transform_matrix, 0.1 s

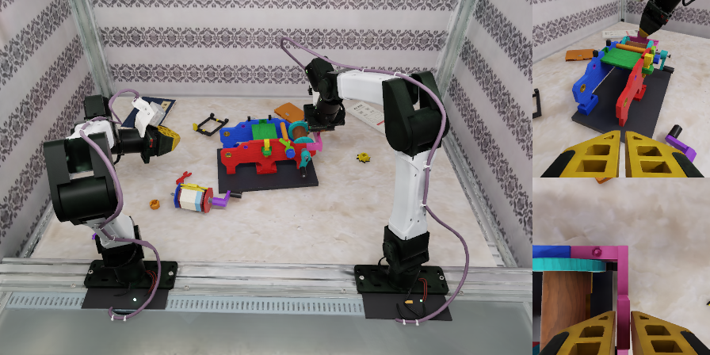R 410 -138 118, 48 7 -87, 14 -99 0, 8. L 267 225 188, 49 -82 -30, -86 -51 0, 0. Camera -534 -14 820, 73 2 -69, 2 -100 0
right matrix: 0.866 0.137 0.480 0.410 0.119 -0.991 0.067 -0.138 0.485 -0.001 -0.875 0.118; gripper: 0.008
left matrix: 0.149 -0.861 0.487 0.267 -0.254 -0.509 -0.822 0.225 0.955 -0.001 -0.295 0.188; gripper: 0.000

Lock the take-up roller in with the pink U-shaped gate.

right matrix: 0.876 0.128 0.465 0.405 0.119 -0.992 0.049 -0.142 0.468 0.013 -0.884 0.123; gripper: 0.000
left matrix: 0.149 -0.861 0.486 0.267 -0.254 -0.509 -0.823 0.225 0.956 -0.001 -0.295 0.188
